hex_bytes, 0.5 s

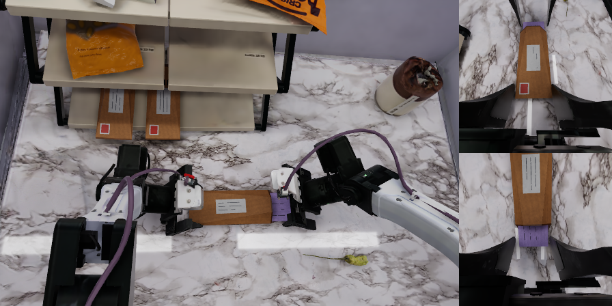R 253 837 198, -66 75 -6, -5 3 100, 79. L 55 840 187, 93 37 4, 4 0 -100, 80. Camera 858, 14 92 35, 99 -15 0

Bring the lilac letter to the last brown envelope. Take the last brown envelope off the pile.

8DA80368D7F6A5C74076B8008008008008008005B6
